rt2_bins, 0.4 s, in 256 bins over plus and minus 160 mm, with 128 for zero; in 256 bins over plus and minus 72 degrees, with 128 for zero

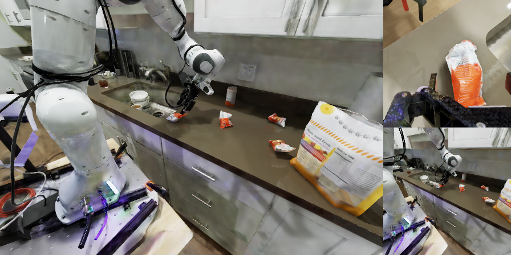R 463 118 78, -47 36 -81, 47 88 12, 87. Camera -8 -485 481, 56 60 -57, 73 -68 0

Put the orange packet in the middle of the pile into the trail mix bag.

0 124 134 105 128 128 128 3
